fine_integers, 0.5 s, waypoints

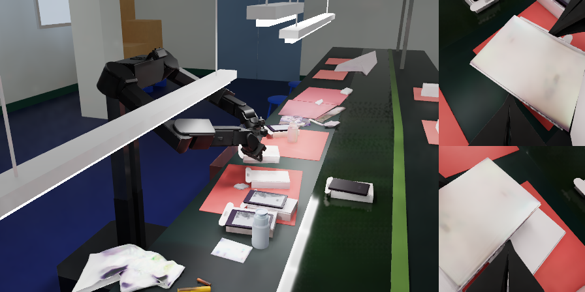R 551 82 103, 30 53 -80, 88 -48 1, 0. L 501 232 109, 49 -38 -79, -62 -79 -1, 0. Camera 1007 -1658 821, -33 88 -34, 94 35 0
55101,8230,10271,-23285,-13892,-7922,0,50134,23154,10931,26348,-9159,9099,0

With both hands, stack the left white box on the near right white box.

58700,4057,10642,-23590,-13248,-8076,0,54677,17343,10309,25748,-9958,8814,0
